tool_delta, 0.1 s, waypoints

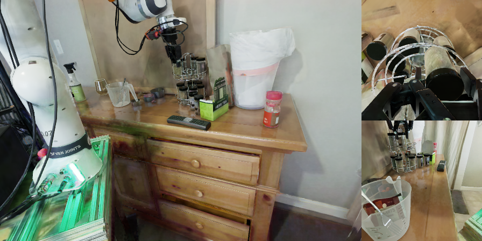R -37 147 932, 13 99 6, -43 0 90, 54. Camera 360, -4 45 89, 100 10 0

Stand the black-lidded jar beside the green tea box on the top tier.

R496500470500501501499
